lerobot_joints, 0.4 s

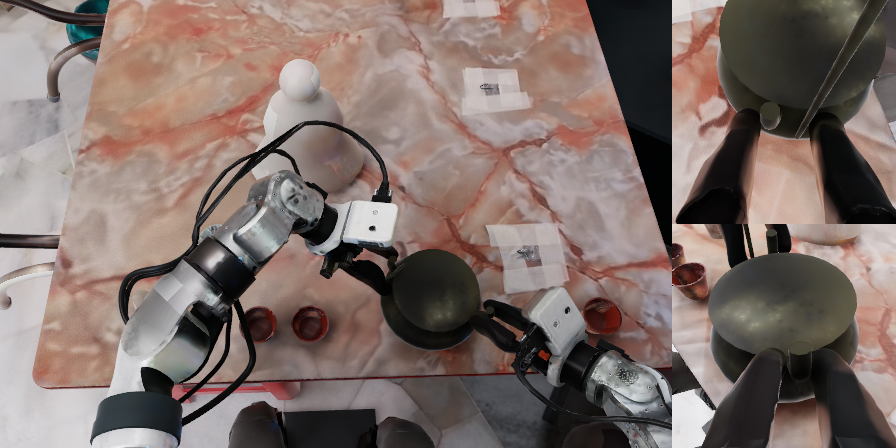R joints 35 -80 -4 -19 64 -3 31, 231 -196 438, 63 62 -47, 69 -72 -3, 11. L joints -71 16 -54 38 -20 22 -73, 298 -82 422, -22 -66 -71, -96 29 3, 28. Camera 76 -11 1059, 41 -1 -91, -3 -100 0
{"right_j1.pos": 35.2, "right_j2.pos": -80.4, "right_j3.pos": -3.9, "right_j4.pos": -19.3, "right_j5.pos": 64.1, "right_j6.pos": -3.3, "right_j7.pos": 30.8, "right_grip.pos": 14, "left_j1.pos": -71.1, "left_j2.pos": 16.4, "left_j3.pos": -53.7, "left_j4.pos": 38.2, "left_j5.pos": -19.7, "left_j6.pos": 21.6, "left_j7.pos": -73.2, "left_grip.pos": 37}

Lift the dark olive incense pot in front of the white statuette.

{"right_j1.pos": 34.8, "right_j2.pos": -80.4, "right_j3.pos": -4.9, "right_j4.pos": -19.4, "right_j5.pos": 64.8, "right_j6.pos": -3.9, "right_j7.pos": 30.6, "right_grip.pos": 0, "left_j1.pos": -72.2, "left_j2.pos": 17.1, "left_j3.pos": -52.6, "left_j4.pos": 38.9, "left_j5.pos": -20.3, "left_j6.pos": 21.2, "left_j7.pos": -73.8, "left_grip.pos": 15}
